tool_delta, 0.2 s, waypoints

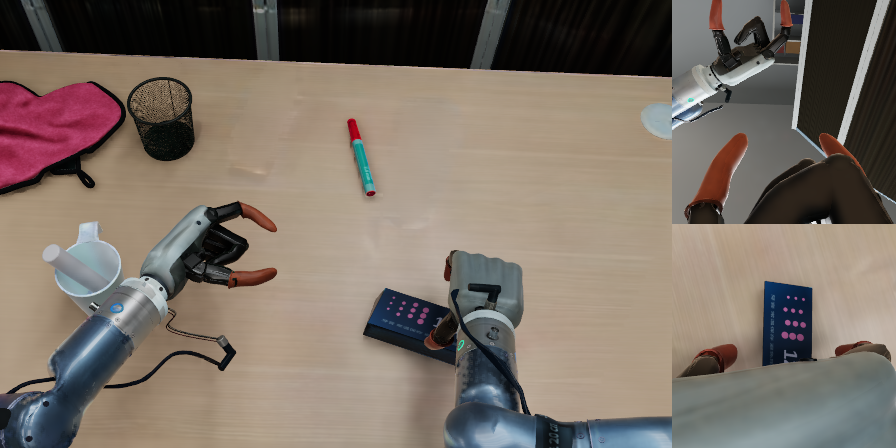R 151 774 368, -41 90 14, 31 -1 95, 84, tips -9 81 135, -14 151 144, -21 86 87, -36 86 75, -51 88 65. L -61 698 406, 99 -15 8, -7 6 100, 54, tips 29 84 123, 47 130 138, 40 78 83, 51 81 67, 66 79 55. Camera 861, 2 84 54, 100 -2 0

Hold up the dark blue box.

R502499504501500500498 L502501506501499499497t500499501
